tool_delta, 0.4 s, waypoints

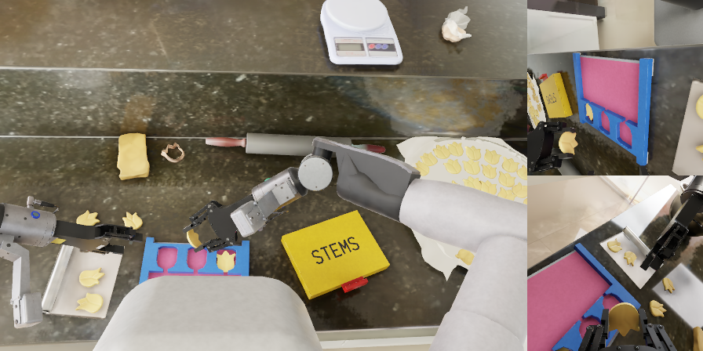R -60 745 365, -81 50 -29, -54 -46 70, 34. L -189 750 348, 75 64 17, -65 76 0, 56. Camera 846, 7 82 57, 100 -9 0

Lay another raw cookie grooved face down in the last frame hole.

R487491512535473473499 L510541484452501487501
